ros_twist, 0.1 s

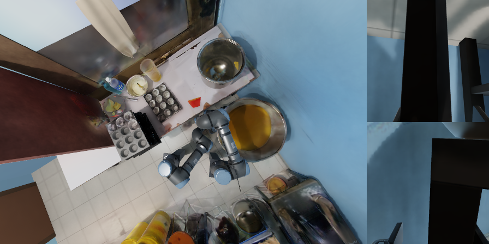R 579 -366 407, 15 -98 -13, -99 -15 2, 73. L 582 -353 246, 71 -54 -44, 60 80 -1, 72. Camera 304 -36 1956, 7 14 -99, 10 -99 -13

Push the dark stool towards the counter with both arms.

right_twist: {linear: {x: 0.019, y: 0.005, z: 0.008}, angular: {x: -0.02, y: 0.00, z: 0.04}}
right_gripper: {position: 0.072}
left_twist: {linear: {x: 0.023, y: 0.005, z: 0.007}, angular: {x: 0.05, y: 0.01, z: 0.07}}
left_gripper: {position: 0.072}
